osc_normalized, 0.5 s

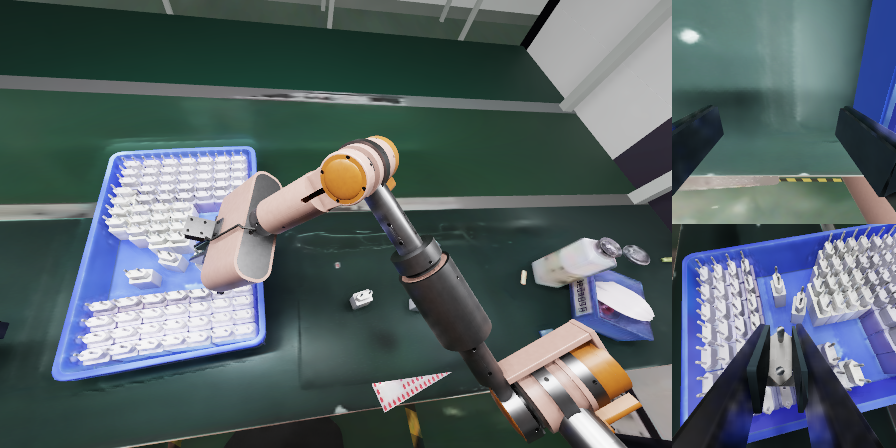R 531 72 163, 10 66 -75, 99 -16 0, 13. L 458 405 97, 3 -3 -100, 2 -100 3, 78. Camera 346 -63 572, 47 -17 -86, -13 -98 13

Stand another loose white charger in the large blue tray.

[0.031, 0.044, 0.000, -0.008, -0.002, -0.026, 1.00, 0.000, 0.000, 0.000, 0.000, 0.000, 0.000, -1.00]
